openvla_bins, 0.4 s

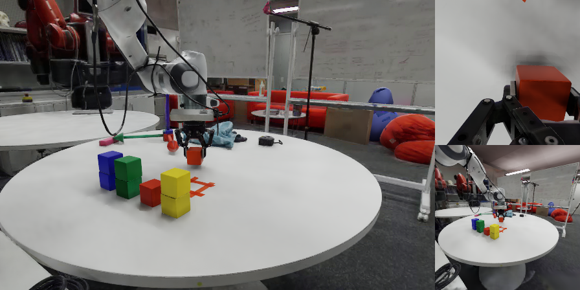R -78 38 940, 0 96 27, -100 -2 9, 50. Camera 322, 0 -96 -26

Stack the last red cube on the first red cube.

124 124 91 128 145 132 31
